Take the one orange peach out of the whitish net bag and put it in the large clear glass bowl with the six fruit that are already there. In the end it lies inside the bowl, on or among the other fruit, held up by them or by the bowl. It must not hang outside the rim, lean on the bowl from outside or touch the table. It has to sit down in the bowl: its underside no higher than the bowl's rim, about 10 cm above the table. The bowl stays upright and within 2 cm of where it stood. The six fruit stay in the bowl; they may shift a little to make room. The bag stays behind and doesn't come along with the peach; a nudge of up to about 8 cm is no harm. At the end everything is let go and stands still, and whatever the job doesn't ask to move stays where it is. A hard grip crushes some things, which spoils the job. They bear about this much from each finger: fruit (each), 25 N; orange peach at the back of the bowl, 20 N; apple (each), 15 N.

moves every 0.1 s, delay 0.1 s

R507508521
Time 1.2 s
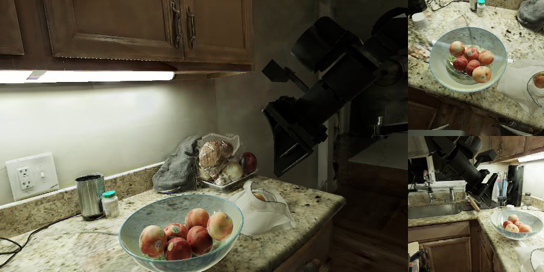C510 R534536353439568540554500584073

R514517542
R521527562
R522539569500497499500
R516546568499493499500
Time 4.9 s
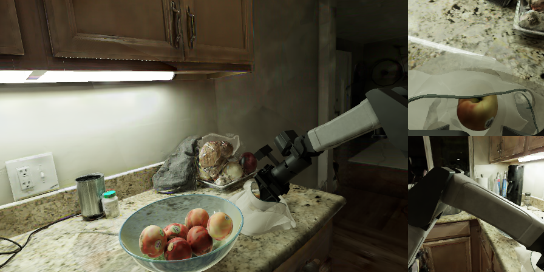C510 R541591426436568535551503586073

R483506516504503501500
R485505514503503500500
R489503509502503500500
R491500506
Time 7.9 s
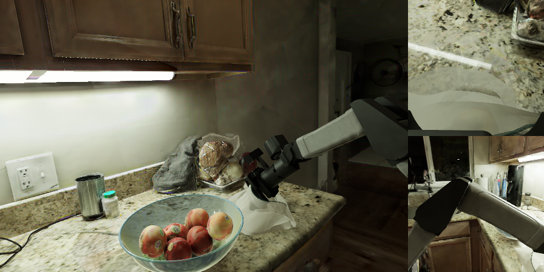C510 R535593431437566540554500584055

R518444484
R522432477
R524424475504499502500
R518430474504499503500
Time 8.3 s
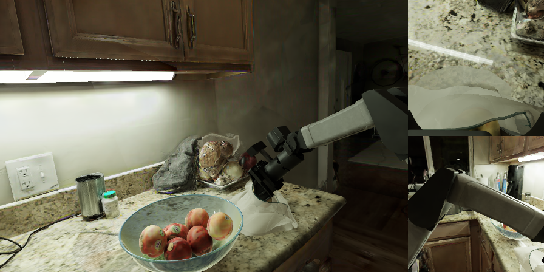C510 R539584426438569538554501584055

R511441474502499502500
R505457476
R502467479
R501474485
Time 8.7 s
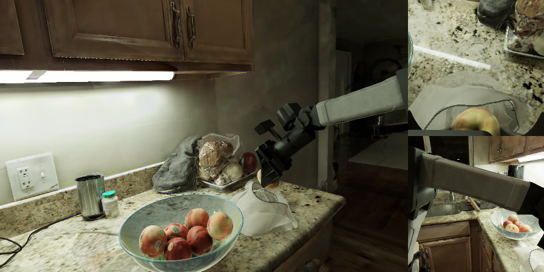C510 R543570421438567540554500584055

R500473491
R498472495503499503500
R497471497504499503500
R497470499505499503500
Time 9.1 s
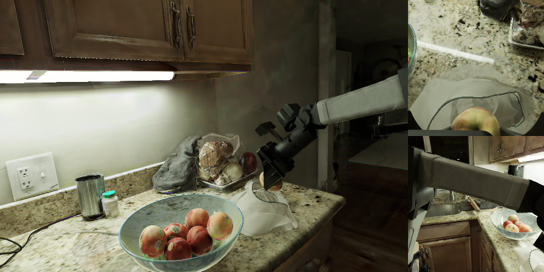C510 R544570418439570537554503584055

R497470499505499504500
R497474499505499503500
R497480498504499503500
R497490499
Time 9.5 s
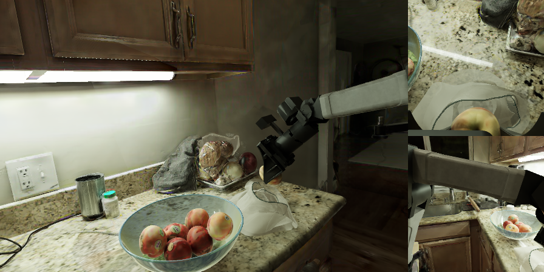C510 R544564418437567539554501584055

R498501499
R499506500
R499507501
R500507501
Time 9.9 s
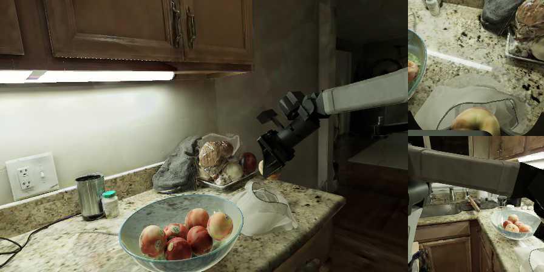C510 R543561418436566540553500585055

R500507501
R500507501
R500507501
R500506501
R500506501
R500506501
R483502491499501499500
R466497480498501498500
R447493467498502498500
R437488461499503497500
R437485461500506497500
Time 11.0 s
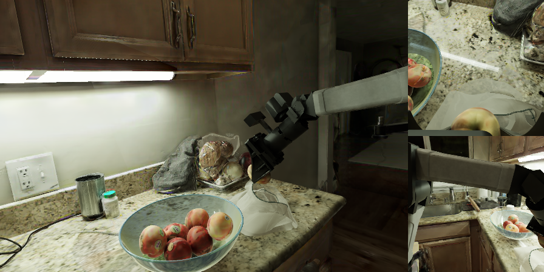C510 R531562410436567536550501587055

R441482466501508498500
R446489469500510497500
R448498469498511496500
R449510468497511494500
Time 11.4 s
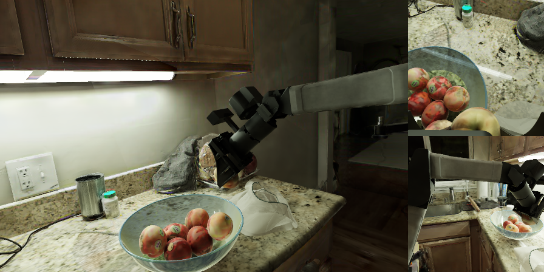C510 R506557395435567536549500587055

R449517466497510494500
R456525471498510494500
R463529477499509495500
R477529490500509496500
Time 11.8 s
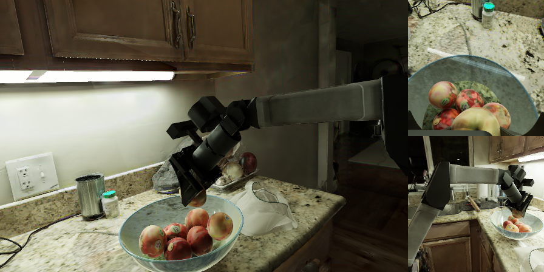C510 R485563381438570535550501586055

R485526498501508498500
R492518508503508500500
R493512511504507502500
R496511510504505501500
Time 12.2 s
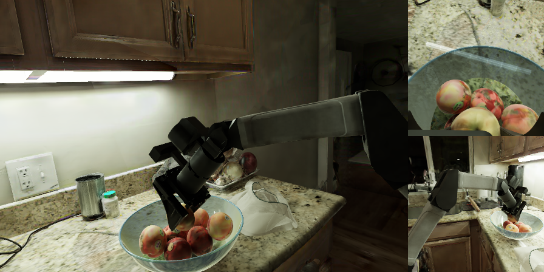C510 R480573377441573536553501585055

R497513509503504500500
R499511507502503499500
R500508506502503499500
R502505505502503499500
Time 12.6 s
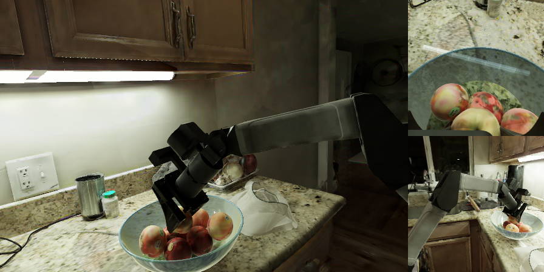C510 R478575378441572538555501584055

R502503505502503499500
R502502504502503499500
R503502504502503499500
R502502503
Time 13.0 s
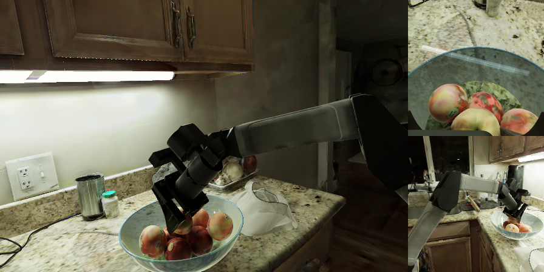C510 R478576379442571539556500583055

R502502502
hold
hold
hold
